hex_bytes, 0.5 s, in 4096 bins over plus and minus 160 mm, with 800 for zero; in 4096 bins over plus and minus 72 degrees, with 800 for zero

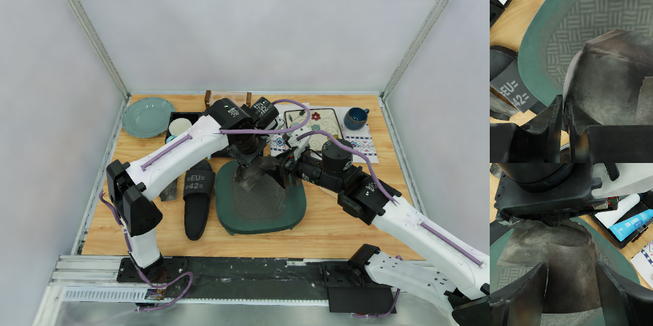R 70 593 346, -77 31 57, 59 0 80, 45. L -9 641 381, 17 94 31, 73 10 -68, 6. Camera 856, -1 86 51, 100 1 0

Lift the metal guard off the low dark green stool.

8038077F77F780C800FFF7FF7FD7FE7FA7FE802FFF
